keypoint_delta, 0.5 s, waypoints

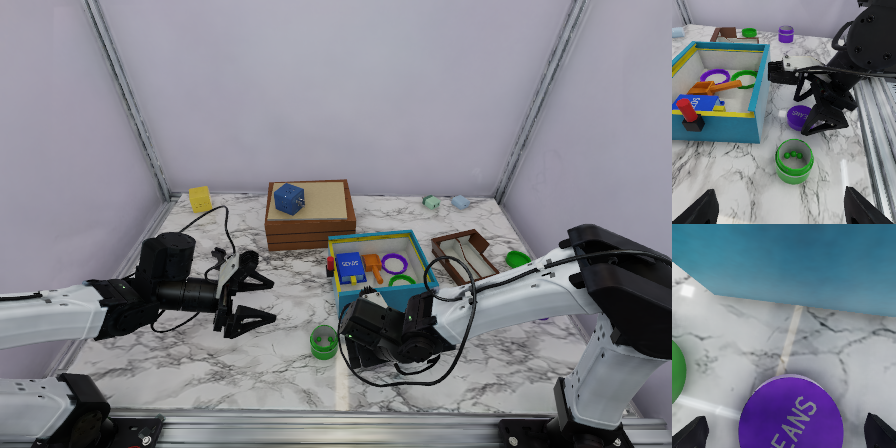R 88 629 358, -15 86 50, 96 1 26, 89. L -119 497 366, 92 35 17, 19 -3 -98, 77. Camera 658, 1 64 76, 100 -1 0

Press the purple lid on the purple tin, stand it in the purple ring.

R502507503499504492507501497 L500501500501499495499498504
